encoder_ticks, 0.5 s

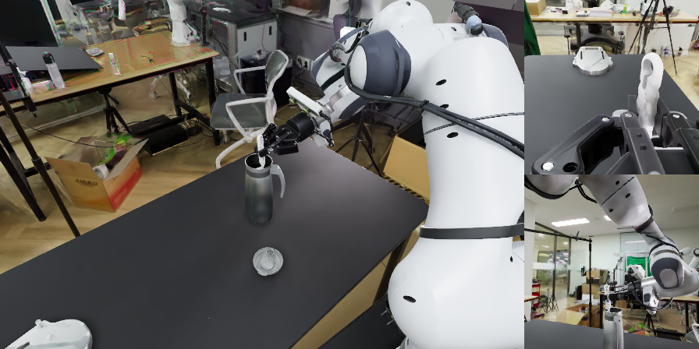R joints -27 46 -4 -88 63 79 37, 602 -73 293, 4 97 -24, 100 -3 3, 19. Camera -10 342 803, 64 -44 -63, -56 -83 0
1737,2574,2003,1044,2766,2952,2468,19

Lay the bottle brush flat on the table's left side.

1730,2596,2005,1121,2771,2912,2552,0
